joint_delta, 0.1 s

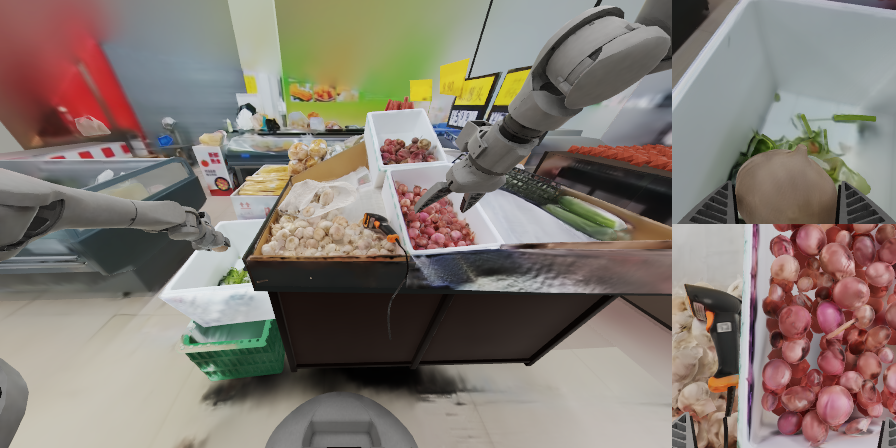R joints 123 -63 -156 -122 165 -42 -54, 505 -264 233, 51 2 -86, 3 -100 0, 119. L joints -54 56 144 -69 -134 12 19, 712 549 -72, 60 25 -76, 38 -93 0, 67. Base. Camera 46 24 474, 84 0 -54, 0 -100 0

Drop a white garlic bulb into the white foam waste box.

L591474473546498445477496 B500500500
